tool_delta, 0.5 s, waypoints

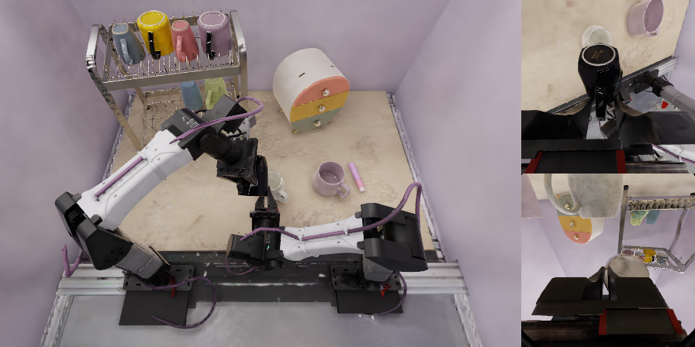R 19 685 321, 2 29 96, -100 -1 2, 7. L -34 619 330, 42 89 19, 90 -37 -24, 45. Camera 858, 0 87 49, 100 -1 0

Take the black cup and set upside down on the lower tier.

R502499500500501500493 L500498500501500499455
